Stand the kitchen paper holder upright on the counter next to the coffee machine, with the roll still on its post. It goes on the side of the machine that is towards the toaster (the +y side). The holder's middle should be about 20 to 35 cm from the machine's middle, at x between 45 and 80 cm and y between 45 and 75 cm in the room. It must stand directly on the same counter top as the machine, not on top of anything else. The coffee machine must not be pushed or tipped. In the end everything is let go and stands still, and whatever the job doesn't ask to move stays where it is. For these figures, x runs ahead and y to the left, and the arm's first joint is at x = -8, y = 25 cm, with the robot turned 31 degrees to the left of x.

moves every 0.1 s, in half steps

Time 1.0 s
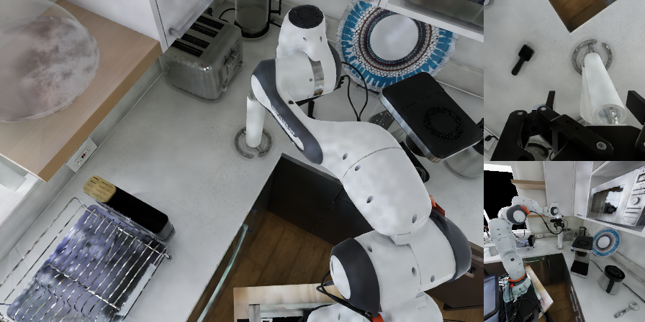C563 R527703404497598518411506455088e563641277

R338484558507470523500e471530570
R397486543505480517500e481522551
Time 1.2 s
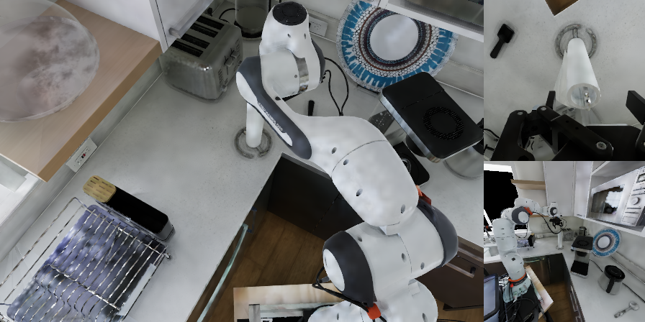C563 R515703407491598519414502449088e561643281

R448490532504488510500
R481492524502494506500
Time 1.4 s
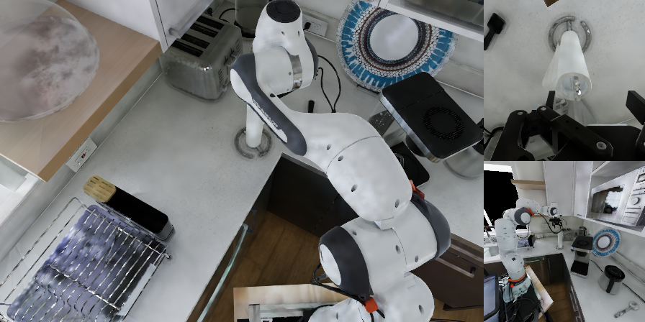C563 R511702409489598519415501447088e560644283

R493492517501496504500
R495492512
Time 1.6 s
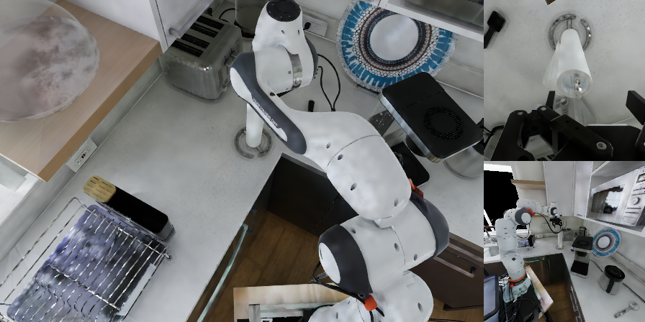C563 R511702410488597520415500447088e560644284

R495494510
R498496507
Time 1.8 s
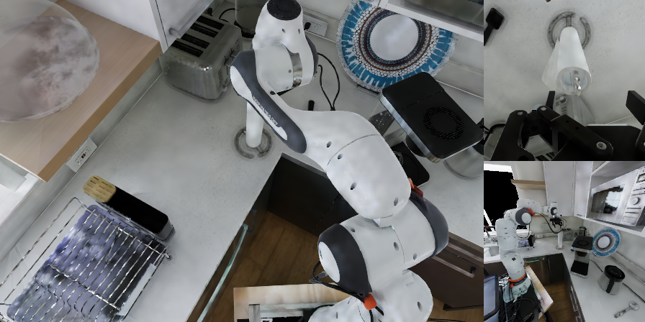C563 R510701410487597520416500446088e560644284

R500500506
hold
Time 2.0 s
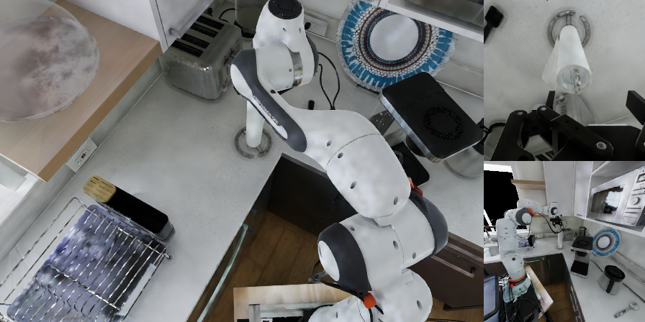C563 R510701411487597520416500446088e560644285

hold
hold
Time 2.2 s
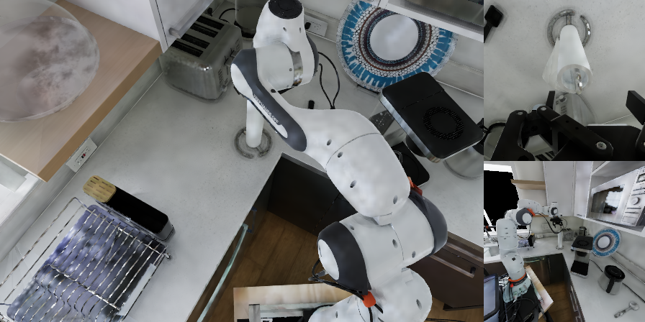C563 R510702411487597520416499446088e560644285

hold
R502498496
R502500496
R502500496
R502500496
R502500496
R502500496
R502500496
R502500496
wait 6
